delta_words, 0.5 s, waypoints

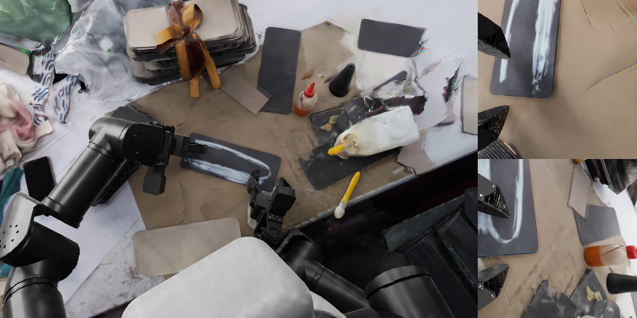R 91 1012 185, 11 63 77, 94 18 -28, 65. L -140 1012 276, 24 95 22, -95 17 28, 65. Camera 1023, 0 97 23, 100 0 0

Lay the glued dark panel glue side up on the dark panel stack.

R left 4 down 4 away 1 tipaway 0 close 1 L right 4 down 4 near 3 tipaway 0 close 1
